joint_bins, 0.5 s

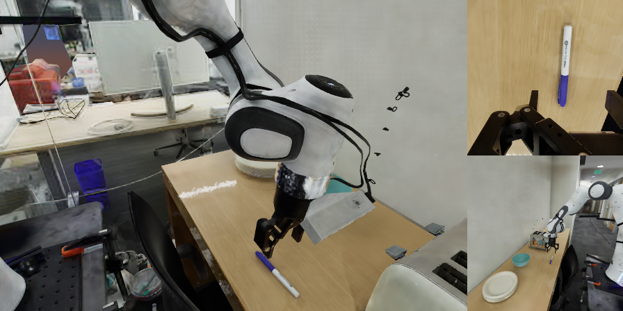R joints -7 28 -8 -122 20 144 -129, 536 -124 91, -3 15 -99, -99 -11 1, 76. Camera 266 -456 514, 39 80 -46, 90 -44 -1

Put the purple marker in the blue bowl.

125 144 134 130 133 142 124 103
